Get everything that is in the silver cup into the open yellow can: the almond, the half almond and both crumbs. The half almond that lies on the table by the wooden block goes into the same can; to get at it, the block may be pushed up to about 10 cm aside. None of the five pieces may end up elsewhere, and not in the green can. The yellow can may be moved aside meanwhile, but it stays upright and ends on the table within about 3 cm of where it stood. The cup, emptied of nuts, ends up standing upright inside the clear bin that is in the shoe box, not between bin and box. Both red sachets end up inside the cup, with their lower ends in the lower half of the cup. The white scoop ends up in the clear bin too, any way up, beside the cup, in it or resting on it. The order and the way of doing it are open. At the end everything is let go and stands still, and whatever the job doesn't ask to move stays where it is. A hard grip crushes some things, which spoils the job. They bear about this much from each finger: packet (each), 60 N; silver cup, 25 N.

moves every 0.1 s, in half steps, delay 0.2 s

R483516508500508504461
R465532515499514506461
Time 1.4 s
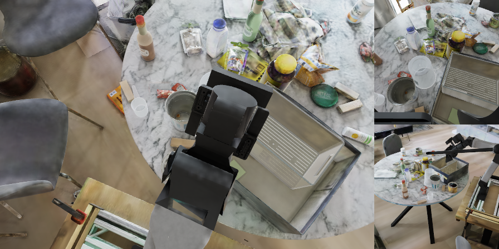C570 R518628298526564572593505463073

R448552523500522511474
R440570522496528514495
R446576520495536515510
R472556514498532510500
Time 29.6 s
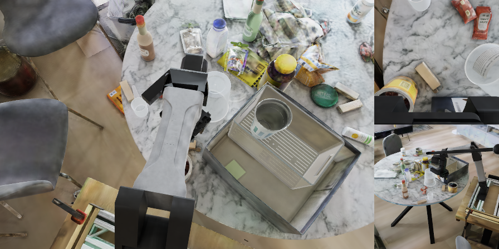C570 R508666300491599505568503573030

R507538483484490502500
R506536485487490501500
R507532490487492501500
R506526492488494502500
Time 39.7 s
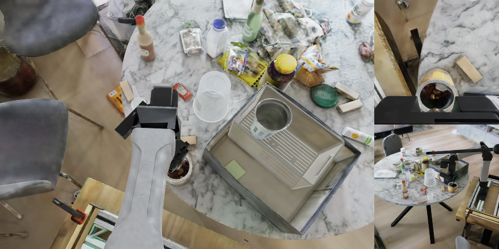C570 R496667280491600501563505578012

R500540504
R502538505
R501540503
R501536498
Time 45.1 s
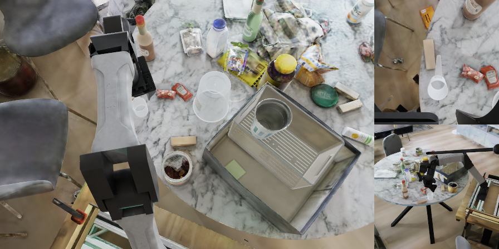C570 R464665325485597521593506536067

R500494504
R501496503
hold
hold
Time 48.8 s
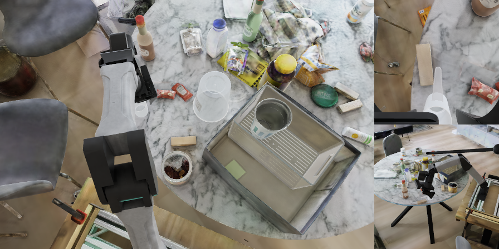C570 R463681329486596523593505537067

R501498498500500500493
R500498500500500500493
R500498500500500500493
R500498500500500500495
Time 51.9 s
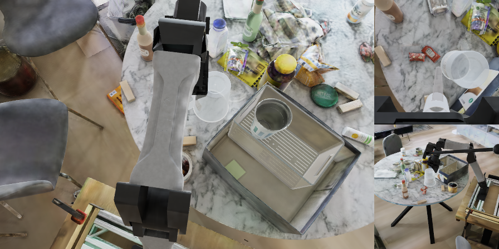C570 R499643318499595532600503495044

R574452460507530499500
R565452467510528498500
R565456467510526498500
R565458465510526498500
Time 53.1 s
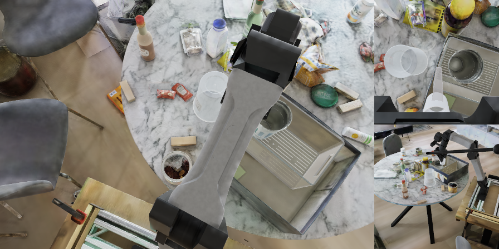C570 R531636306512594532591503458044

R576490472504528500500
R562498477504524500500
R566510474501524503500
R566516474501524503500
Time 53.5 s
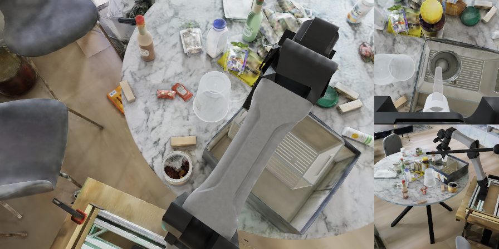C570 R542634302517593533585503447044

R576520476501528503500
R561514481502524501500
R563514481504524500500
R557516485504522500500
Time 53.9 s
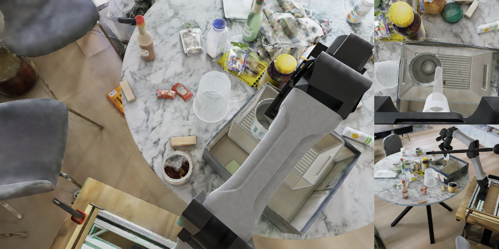C570 R552637297520593530578503437044

R559518491505522498500
R556520496505520498500
R550516496505518498500
R544510499506514496500
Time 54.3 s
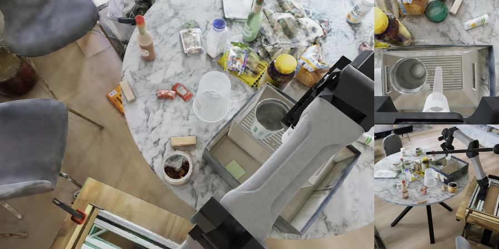C570 R560640294522594527571504430044

R536506503506512496500
R531506505504510495500
R529506504504510495500
R528508501503510497500
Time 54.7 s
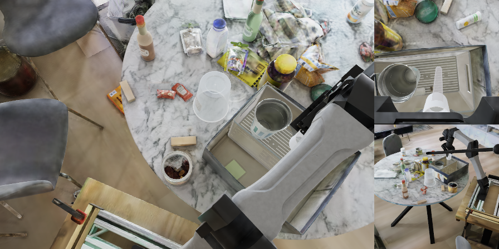C570 R565643293523594526567505426044

R529508499503510497500
R529510499503510497500
R523506501504508495500
R518502504504506495500
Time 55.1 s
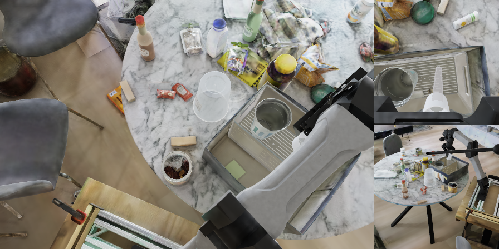C570 R567644292523594525565505424044

R515500505503506497500
R510500502503506497500
R510500502503506499500
R508500501
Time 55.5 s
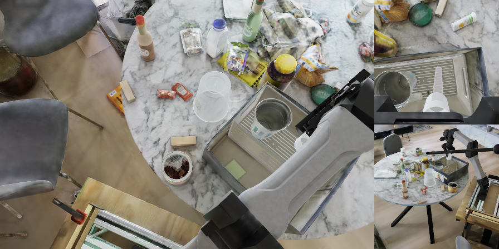C570 R569645293524594526564505423044

R509500500
R509500500
R506500501
R505498504
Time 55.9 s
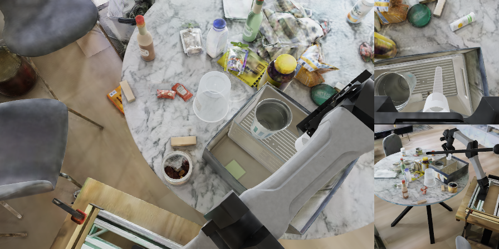C570 R569645293524594526562505422044

R503498503
hold
hold
hold
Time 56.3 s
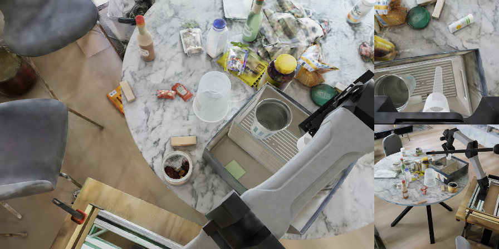C570 R570645293525593526562505421044

hold
R495522496
R495544491497498503500
R495562491496498505500
R502552496
R509544504505498493500
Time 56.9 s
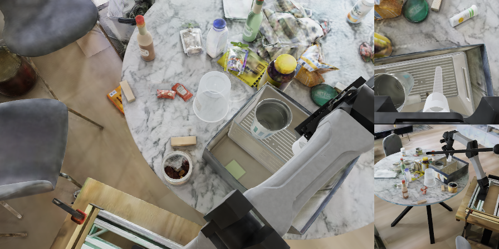C570 R569652292521595522561505421044

R509544504505498493500
R512538507506498492500
R512538507505498493500
R511518505505498493500
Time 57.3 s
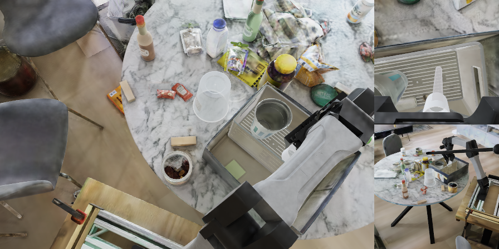C570 R568666291517597519561505421044

R511516505505498493500
R507522503
R501524498
R501522498500498500500
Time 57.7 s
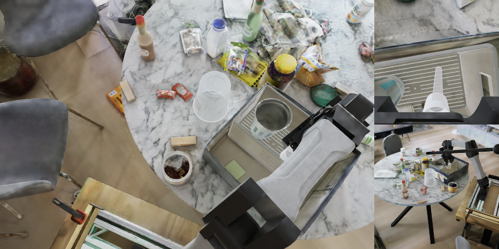C570 R569672292518596520561505421044

R503516499
R504516500
R501518498
R498522495
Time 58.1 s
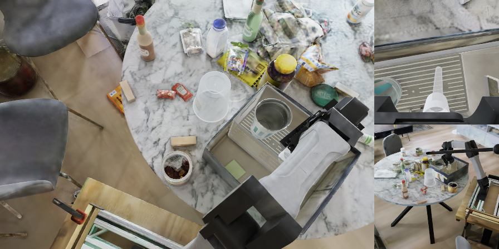C570 R569675292519596520561505421044

R496524494
R496526494497498503500
R496524494
R498520495
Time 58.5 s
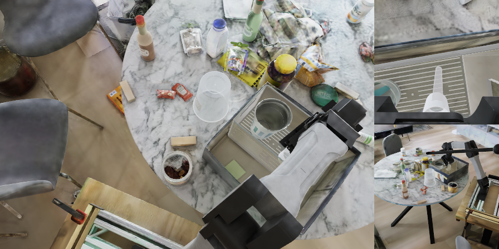C570 R569677292519596521561505421044

R496516494
R494514493
R495514491497498503514
R495512491497498503512
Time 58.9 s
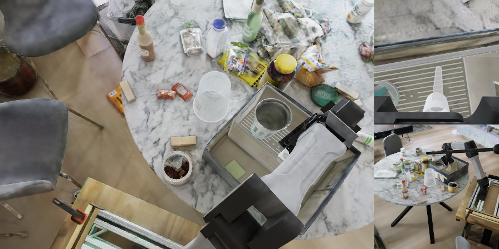C570 R569679292519596521561505421044

R495512491497498503507
R494512493
R496508494
R499504497
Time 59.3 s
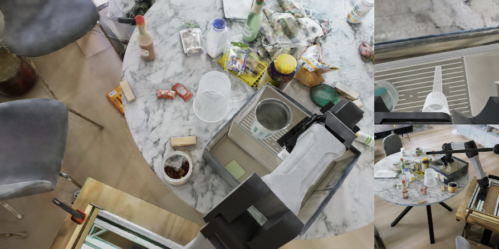C570 R569679292519596520562505421055

R499502497
hold
hold
hold
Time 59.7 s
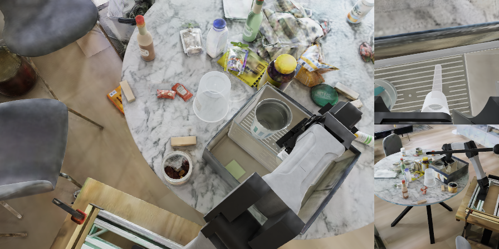C570 R569680291518596520562504422055

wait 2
R502470501
R502444501503500497500
R502412501504500495500
R502390501505500493500
R500372500506500492500
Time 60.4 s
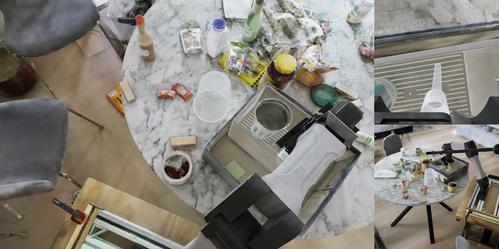C570 R569678291518597519562504422055

R494364498506500492500
R490364493505500493500
R485364489504500495500
R461386485499502497500
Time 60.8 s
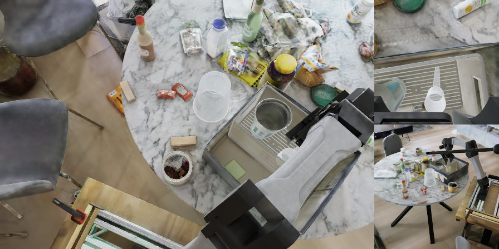C570 R571664293521595522562504422055

R434416480493504501500
R406456481484506506506
R388458491486508503506
R384450502490510498505
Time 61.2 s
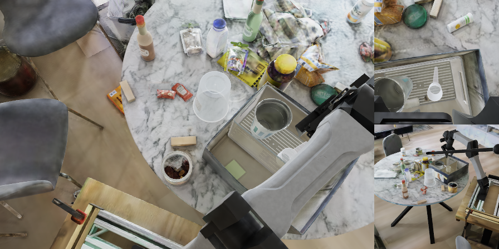C570 R570649292526594523561502421056

R417448501496510494500
R430452506500512491500
R427464512498514488500
R417472514496516489500
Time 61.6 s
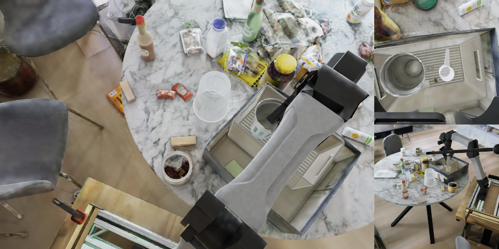C570 R554646294525595516562497421061

R428470515500512491500
R428468519503512488500
R429470517504516486500
R421470520503516484500
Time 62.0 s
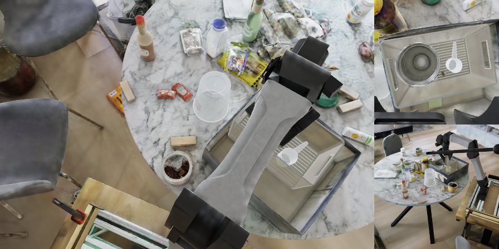C570 R543645298529595512559492420061

R436470518506514487500
R432474521506512485500
R432476516506516485500
R426476520507516483500
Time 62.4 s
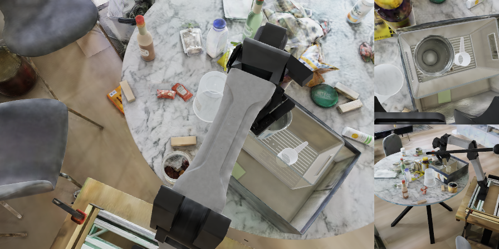C570 R533645303535593510557488418061

R439476515508514486500
R436480518511512485500
R437486520510514482500
R430490526511514481500
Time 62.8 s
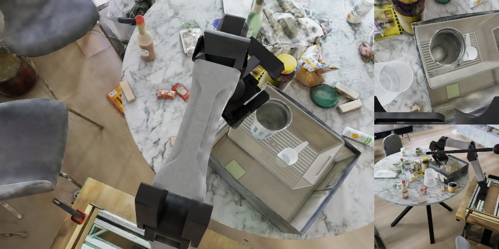C570 R522645308541591510553485417061

R443486521511512485500
R441494525513510486500
R442504527512512483500
R437514534513514480500
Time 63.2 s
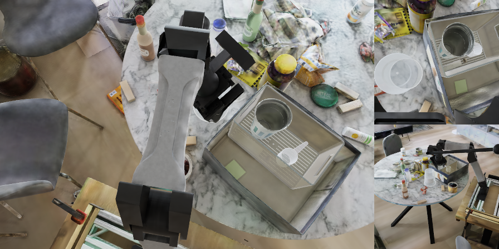C570 R512646312548587512550484415061

R446516529509510484500
R444522532512510483500
R447522536514512482500
R445524541519512478500
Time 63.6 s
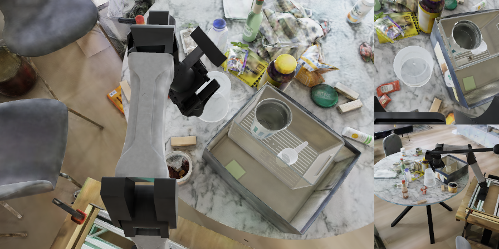C570 R502648317555582515547483414061

R454520536516510483500
R449520541521508483500
R451518546523508482500
R444522554527508479500
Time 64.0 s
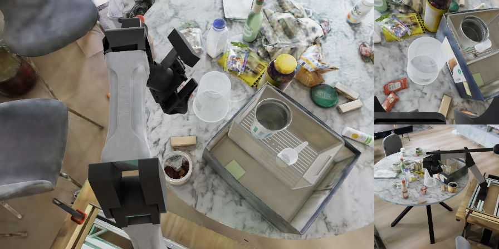C570 R494654322563576516544481412061

R456516546525506483500
R450522546527504483500
R451522546530506482500
R446532553529506478500
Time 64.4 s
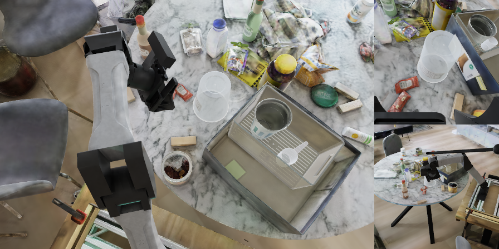C570 R487660328570569520542483411061

R457528544525504483500
R456528542524502484500
R464518539526502485500
R466518542528502486500
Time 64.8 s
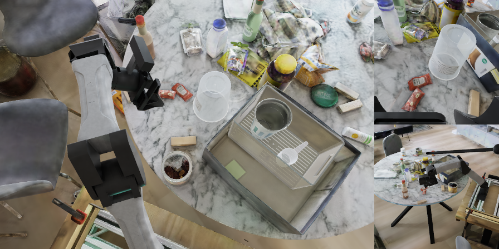C570 R480667334576560526540487409061

R469520541527502488500
R468516534524500491500
R473508532523500493500
R478500530520500494500
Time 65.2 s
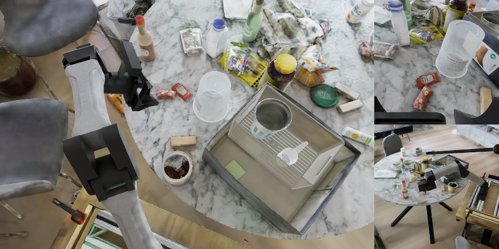C570 R476673338580552530540491409061

R482498527519500495500
R483500523517500496500
R482502521514500497500
R480506520512500497500
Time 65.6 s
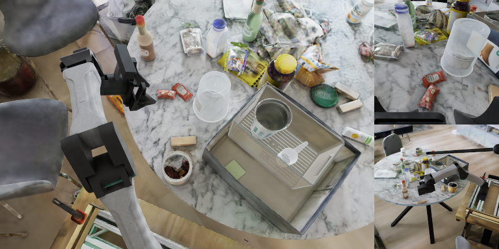C570 R474675341582547533540494408061

R481506518512500497500
R484500513510498498500
R487492510509498500500
R490490509509500500500
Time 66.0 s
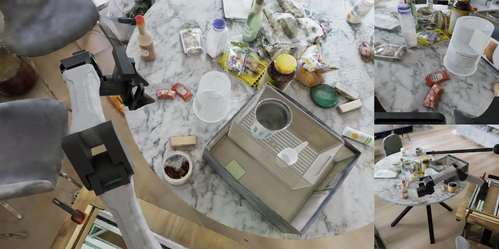C570 R473677343583544534540496408061

R491490507506500501500
R491490505506500501500
R491492505
R493494501
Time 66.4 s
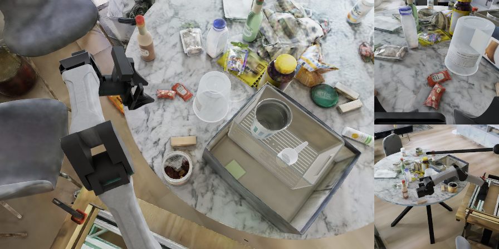C570 R473677344583543535540498408061

R495496502
hold
hold
R503502499
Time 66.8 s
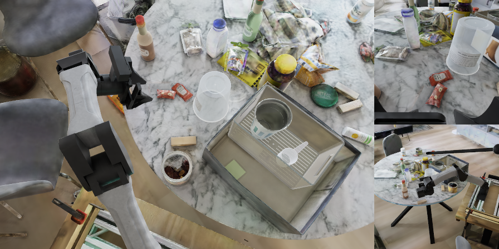C570 R472676344583543536540500408061

R503504497
R503504499
R503504499
R503504499
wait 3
R514520504
R527536508498498499500
R535548511
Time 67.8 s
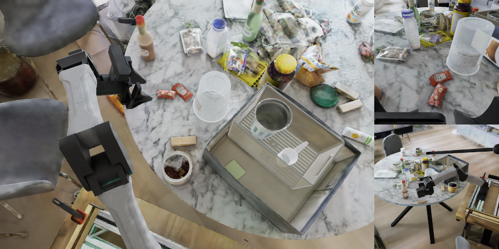C570 R472676344583543536540500408061

R537534520
R526502531513498506500
R515488535517496507500
R514492528513496506500
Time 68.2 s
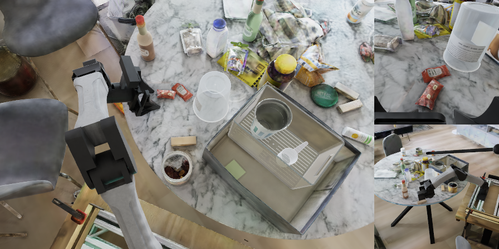C570 R477687342584543534540493409061

R517496527512498507500
R516496524512500507500
R519502521509502508500
R521506518507504509500
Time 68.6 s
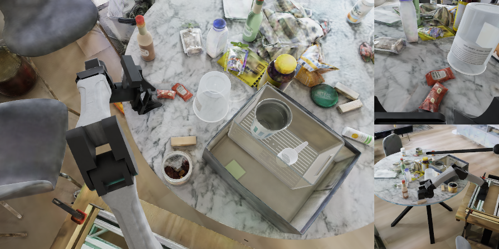C570 R478687345583541538543495410060

R522510514505504509500
R520508509503502508500
R511510505499500506500
R507512503499498506500
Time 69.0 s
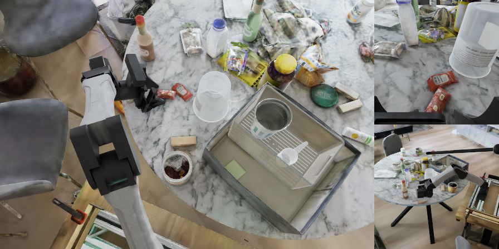C570 R481688347583540538542499409060

R506512502499500508500
R506514502500500509500
R506512502500500509500
R506512502500502509500
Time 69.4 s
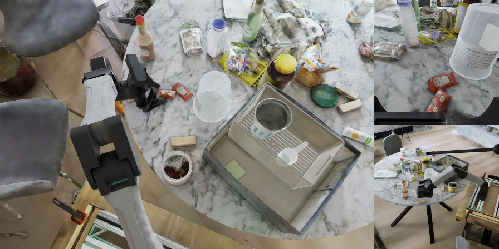C570 R481688348583539539543498410060

R506514502500502511500
R506512502500502511500
R506512502498502510500
R506512502500502511500
R506512502500502511495
R506512502500502511495
R506512502498502510494
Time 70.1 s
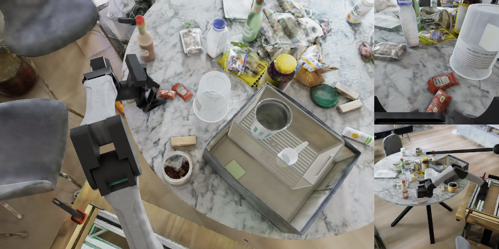C570 R481688348583539539543498410060

R509512495495502507494
R509512495495502507495
R509510495496500505494
R509510489492500503494
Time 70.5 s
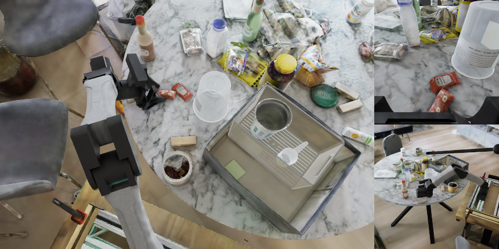C570 R480688349583540540543502410047

R508510491492500503494
R509510489492500503494
R509510489493500501494
R508510491495500502494
